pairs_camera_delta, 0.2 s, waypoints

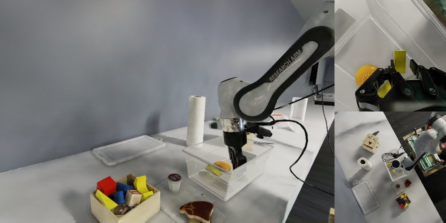R 261 230 599, 13 99 11, -11 13 -99, 44. Camera 359, 3 -98 -19

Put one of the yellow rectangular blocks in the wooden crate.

position x=-2 y=+6 z=+5 rotation rx=+0.4 ry=+0.5 rz=-0.4 grip=+1
